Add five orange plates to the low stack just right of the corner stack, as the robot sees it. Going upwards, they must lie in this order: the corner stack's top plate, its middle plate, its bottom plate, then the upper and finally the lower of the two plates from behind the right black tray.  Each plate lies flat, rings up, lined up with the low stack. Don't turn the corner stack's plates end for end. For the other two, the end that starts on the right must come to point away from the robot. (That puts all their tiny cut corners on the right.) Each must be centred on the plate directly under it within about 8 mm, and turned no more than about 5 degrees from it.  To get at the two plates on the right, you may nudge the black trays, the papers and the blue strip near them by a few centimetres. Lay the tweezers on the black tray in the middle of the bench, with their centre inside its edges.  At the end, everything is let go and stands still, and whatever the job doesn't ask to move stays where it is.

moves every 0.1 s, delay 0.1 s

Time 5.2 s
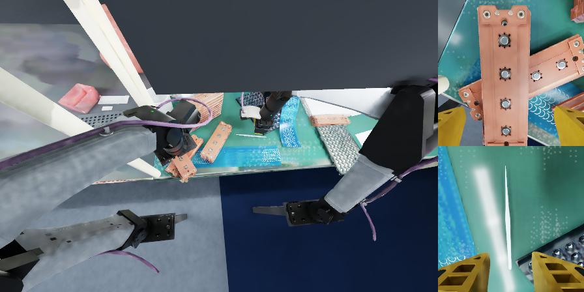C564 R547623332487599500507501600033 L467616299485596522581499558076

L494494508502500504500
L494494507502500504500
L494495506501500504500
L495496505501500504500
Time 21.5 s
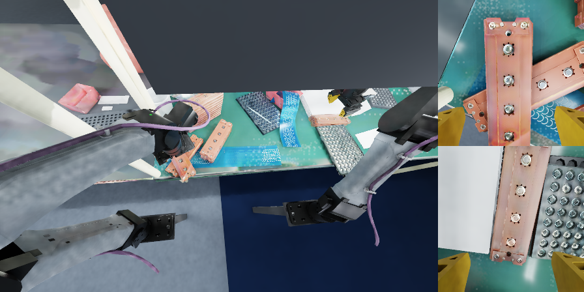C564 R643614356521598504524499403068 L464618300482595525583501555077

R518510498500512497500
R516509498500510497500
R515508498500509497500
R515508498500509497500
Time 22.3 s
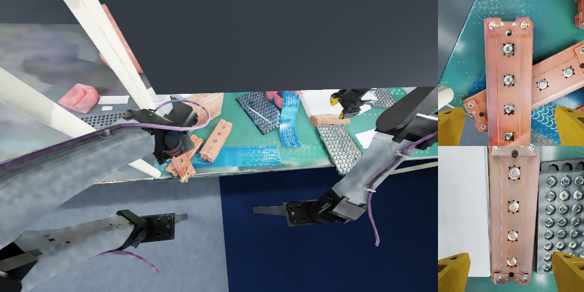C564 R648618356522598502510500401068 L464618300482595525583501555077

R509502497499504497500
R508502497499504497500
R508502497499504497500
R507502497499503498500
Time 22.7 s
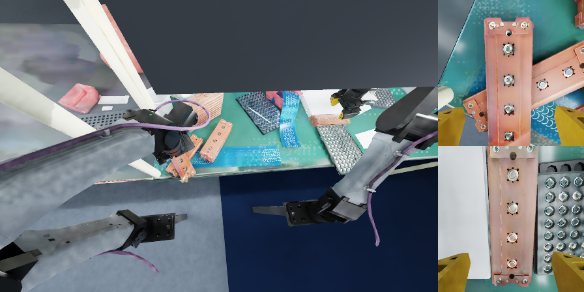C564 R648618356523597501509499400068 L464618300482595525583501555077

R505502498
R503501499
hold
hold
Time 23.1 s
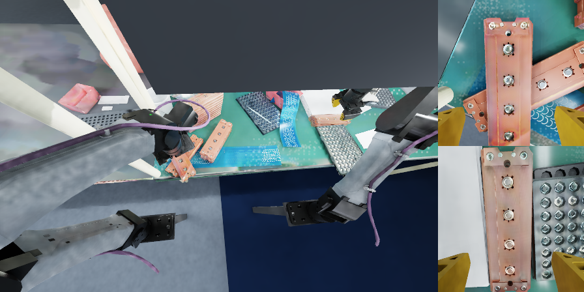C564 R650619355524597500506498400068 L464618300482595525583501555077

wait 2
L500510499499501499500
L499519498497501498500
L499526497497500498500
L499531496497501498500
L500528495498502498500
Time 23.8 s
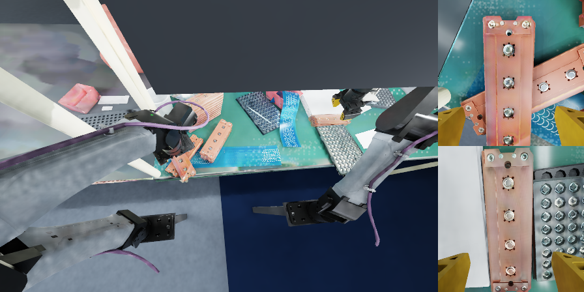C564 R650619356525597500506499400068 L464621300483596523583501556077

L501524498
L501520499
L500520499
L500519498
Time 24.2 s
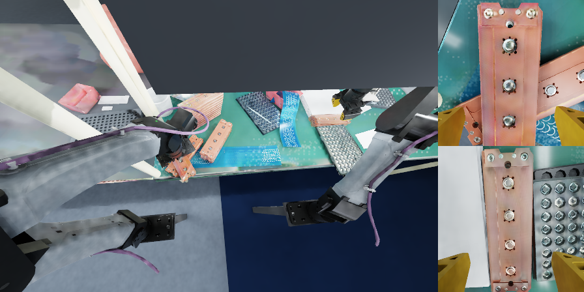C564 R650619356525597500506499400068 L464625300484596522583501556077

L499516497
L499516497
L499517496
L499517496
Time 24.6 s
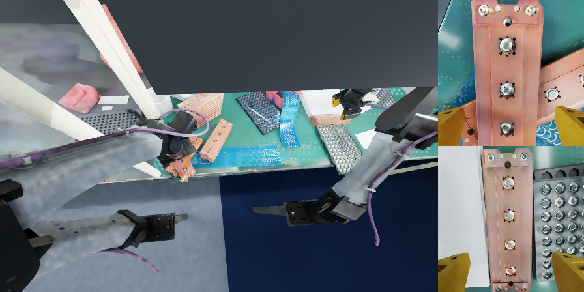C564 R650619356525597500506499400068 L464628300484596523583500556077

L499515495
L499511496
L499509496
L498509495
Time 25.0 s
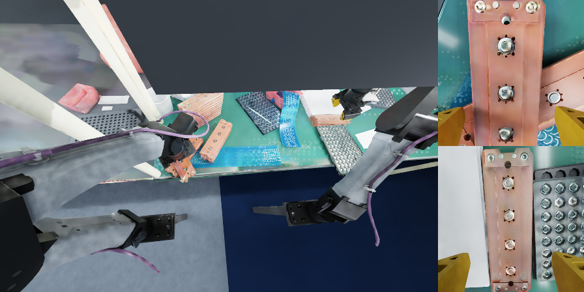C564 R650619356525597500506499400068 L464630301484596523583500556077

L498509494
L498508495
L499505498
hold
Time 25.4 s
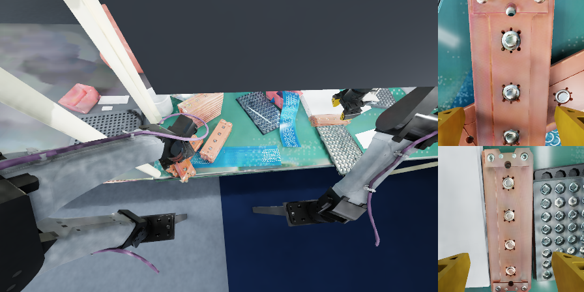C564 R650619356525597500506499400068 L464632299484596522583501555077

hold
hold
hold
hold
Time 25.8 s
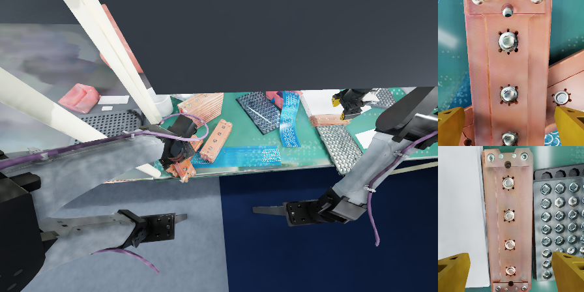C564 R650619356525597500506499400068 L464632300485596523584500555077

L500500499499499501460
L500500499499499501460
L499500499499499501460
L500499500500499500460
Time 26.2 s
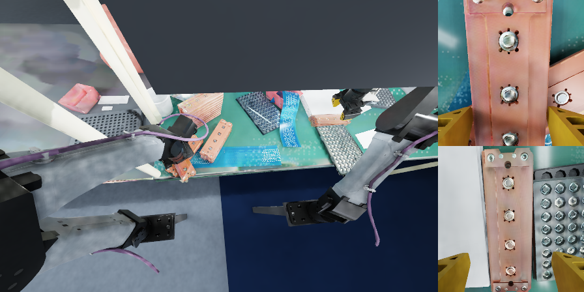C564 R650619356525597500506499400068 L464632300485596523584500555062

L500499500500499500460
L500489501
L500478501
L500460503
L501444506
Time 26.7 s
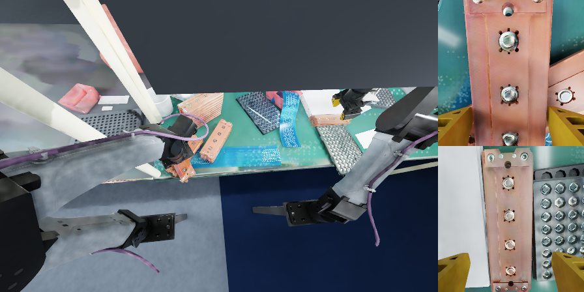C564 R650619356525597500506499400068 L464632299484596521584502555062

L505435509504502499490
L506434506504504498490
L515450498503512499490
L523467493501519500490
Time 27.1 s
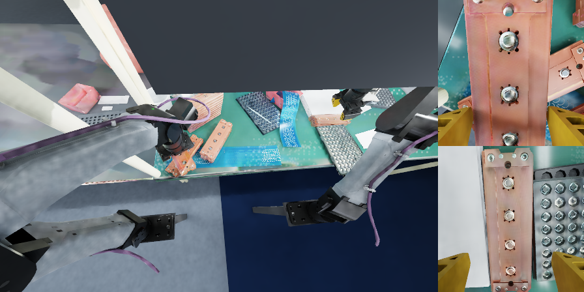C564 R650619356525597500506499400068 L465619302485596521584501555062

L531478490501525500490
L535481493502527499490
L537480500504527497490
L538480504504527497490
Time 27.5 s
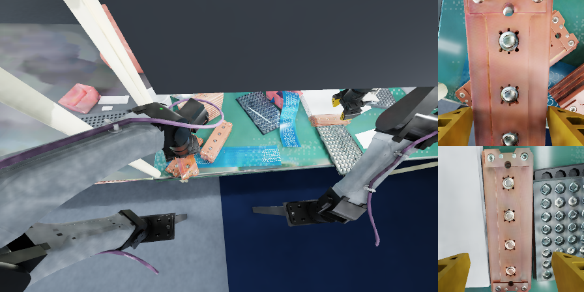C564 R650619356525597500506499400068 L473615298488597521594504534062

L539482513504528497490
L539485520504528497490
L539488527504529497490
L539489532504529496490
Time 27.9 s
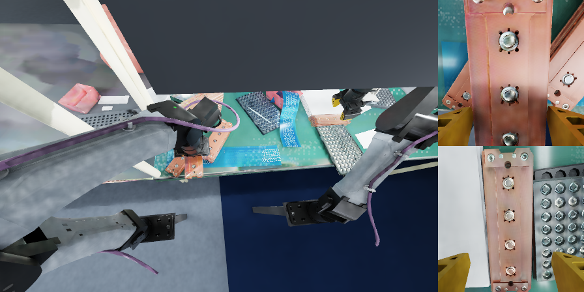C564 R650619356525597500506499400068 L483614300493597522599505510062

L543487537505530495490
L544486539506530494490
L534485530506523494490
L531485527506521494490
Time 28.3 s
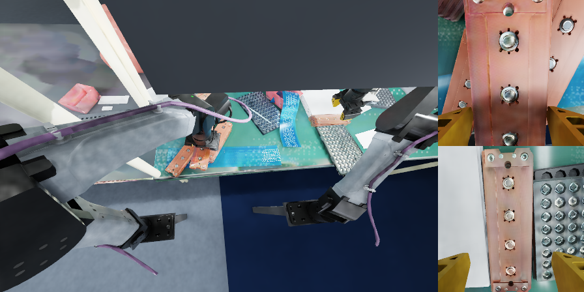C564 R650619356525597500506499400068 L491615307498598521599505487062

L529485524506520494490
L529485526506519494490
L524485521506515494490
L521485520506513495490
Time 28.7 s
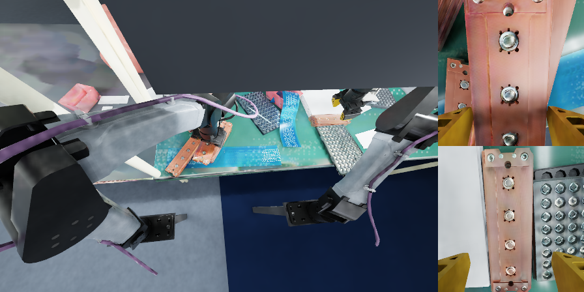C564 R650619356525597500506499400068 L497615313503598521595504468062

L520485520506511494490
L520485521505510494490
L519486519505509494490
L516485517505508495490
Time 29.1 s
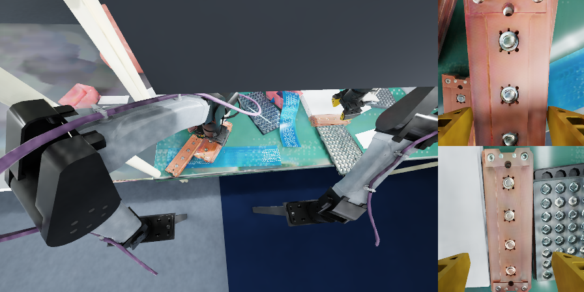C564 R650619356524597500506499400068 L500616316505598520591503459062

L514488514505506495490
L512490513505505495490
L512492513505504494490
L512491513505504494490
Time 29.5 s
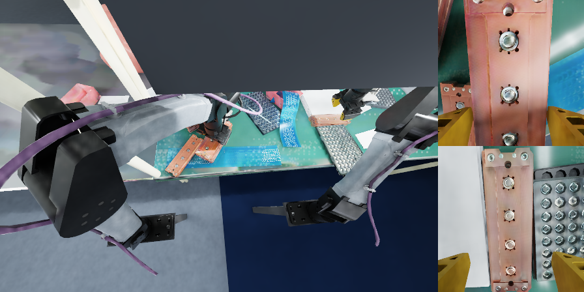C564 R650619356524597500506499400068 L502617317506598520590504456062

L512490513506503494490
L511489512505502494490
L510489511505502495490
L510489510505502495490
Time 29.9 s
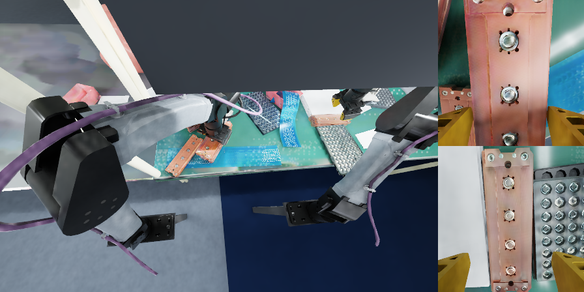C564 R650619356524597500506499400068 L502617317507598520589503454062

L510489510505502495490
L509489510505501495490
L507489508504501496490
L505490507503501497490
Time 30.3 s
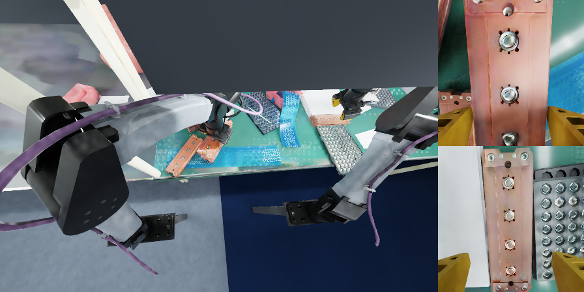C564 R650619356524597500506499400068 L503617318509597521589502454062

L503492505503500498490
L502494502
L500497500
L499497499
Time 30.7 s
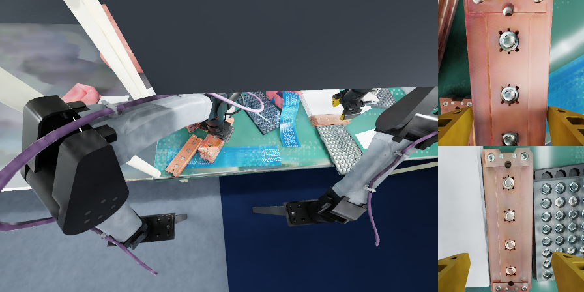C564 R650619356524597500506499400068 L505615320511597524588501453062

L499498499
L499498499
L499498499
L499498499
L499498499
L499498499
L499498499
L500498499
L500501499
L500505499
L500508498
L499512497
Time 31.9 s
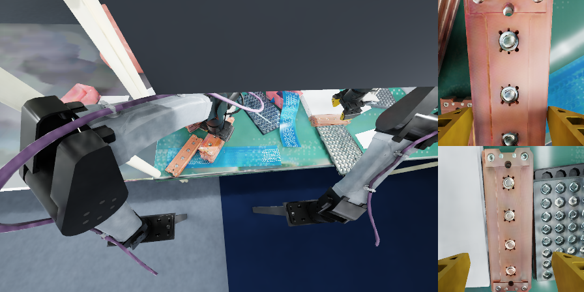C564 R650619356524597500506499400068 L505615320512596525588501453062

L498512497
L499512497
L500512498
L499512498
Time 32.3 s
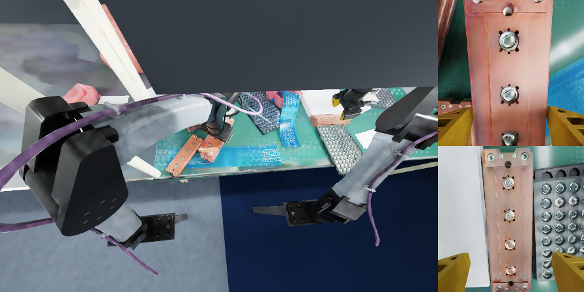C564 R650619356524597500506499400068 L505617320512596525588501453062

L499512498
L499510497
L499510497
L498509497
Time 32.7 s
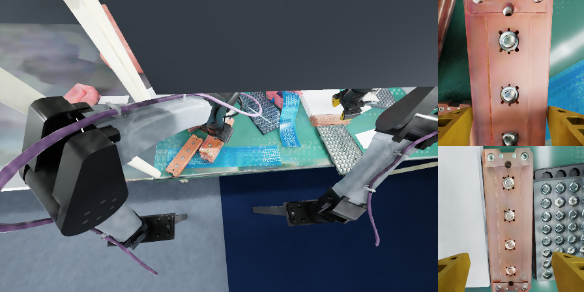C564 R650619356524597500506499400068 L505618321513596525588501453062

L498509497
L498509496
L498509496
L499508496
L499506498
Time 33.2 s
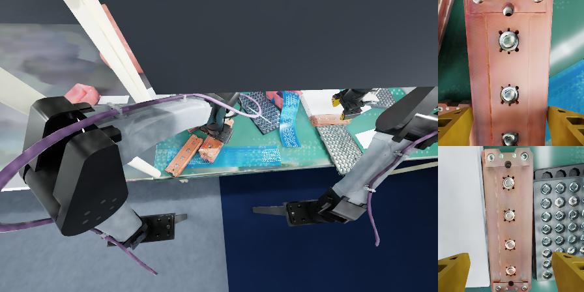C564 R650619356524597500506499400068 L505619320512596525588501453062

L500504499
L499504500
L500504499
L500504499
L500504499
L499504500
L499504500
L500504500
L500504499
L500503500
L500503500499500500520
L500503500499500500520
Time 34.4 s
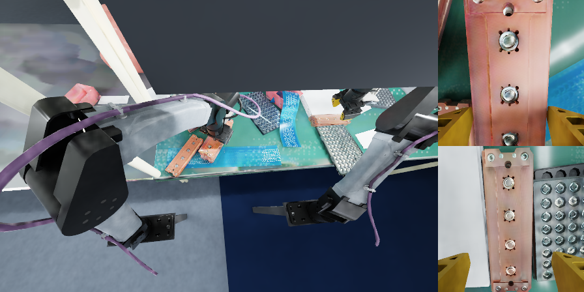C564 R650619356524597500506499400068 L505619320512596525588501453063

L500502500499500500518
L499502499
L499502498
L499502498
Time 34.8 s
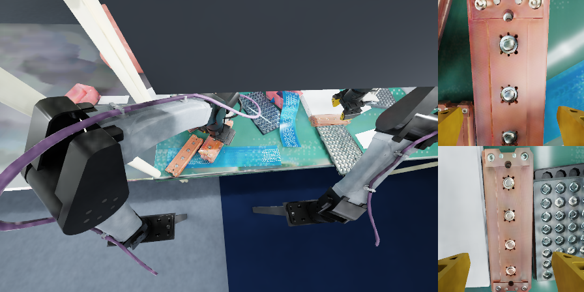C564 R650619356524597500506499400068 L505619320512596525588501453081

L499491498
L499480499
L497464498
L496451498
L482459490
L468470483500501500500
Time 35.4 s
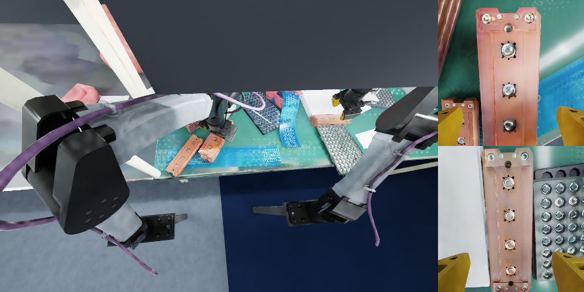C564 R650619356524597500506499400068 L506613321512596525588501453081

L456480477
L452485475
L456490476501504499500
L461493478502505498500
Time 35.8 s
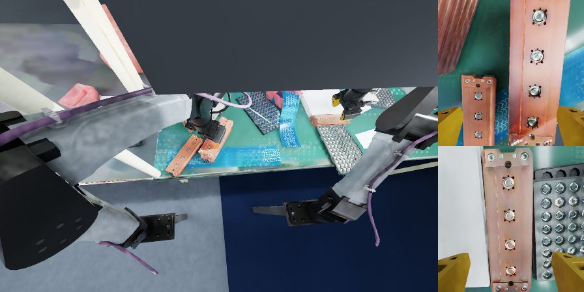C564 R650619356524597500506499400068 L493610316510597524590502456081

L465497480504506497496
L470497485505506496495
L480494491506506496500
L485493495506506496500
